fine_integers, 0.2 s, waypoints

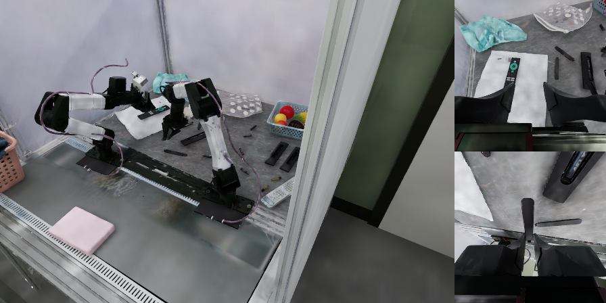R 188 91 70, 0 26 -97, -24 -94 -25, 16. L 294 268 137, 90 -26 -34, -30 -95 -8, 70. Camera -712 -644 902, 70 33 -64, 43 -90 0
18763,9110,7026,-28609,3542,492,1636,29396,26753,13719,24441,-4453,17360,6975

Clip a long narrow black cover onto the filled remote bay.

18715,8725,10751,-26555,3503,1510,0,28853,23030,15511,21762,-7371,18692,6970
